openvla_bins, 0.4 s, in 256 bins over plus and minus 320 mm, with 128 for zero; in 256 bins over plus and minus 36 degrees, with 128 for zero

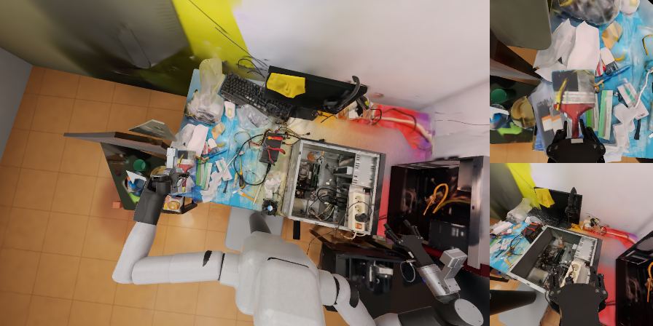R 581 239 680, -15 -74 65, 99 -17 3, 70. L -349 61 1025, 4 -10 99, 100 5 -3, 31. Camera 1111, 0 -10 -100

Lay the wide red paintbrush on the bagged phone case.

128 128 128 128 128 128 255 109 143 130 124 120 115 0
